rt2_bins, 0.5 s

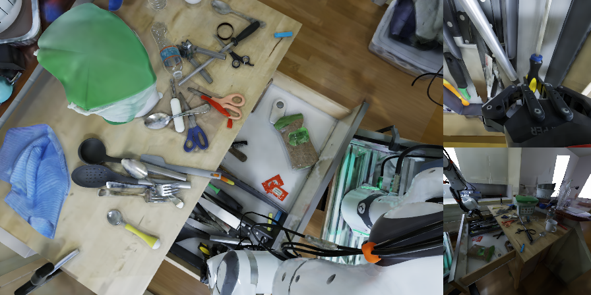R 480 282 -124, 35 -13 -93, 27 96 -3, 24. Camera 497 25 754, 3 -12 -99, -97 -26 0

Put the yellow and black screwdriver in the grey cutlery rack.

0 128 127 113 128 128 128 254
